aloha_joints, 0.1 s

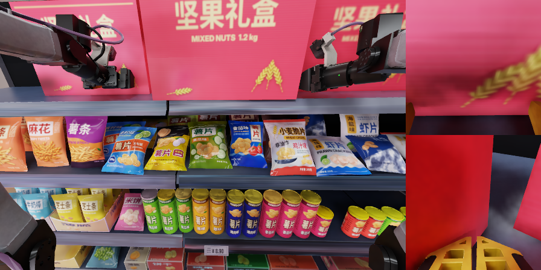R joints -15 81 67 -7 -48 -14, 421 -268 41, 80 55 -24, 56 -83 -3, 0. L joints 7 86 77 -15 6 3, 470 320 40, 92 0 -39, 0 -100 0, 93. Camera -132 -7 111, 91 5 -40, 4 -100 -2
[0.120, 1.502, 1.349, -0.254, 0.108, 0.044, 1.00, -0.260, 1.406, 1.167, -0.123, -0.835, -0.251, 0.00]

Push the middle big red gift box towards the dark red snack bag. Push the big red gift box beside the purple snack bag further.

[0.120, 1.503, 1.349, -0.252, 0.108, 0.044, 1.00, -0.267, 1.394, 1.164, -0.127, -0.831, -0.255, 0.00]
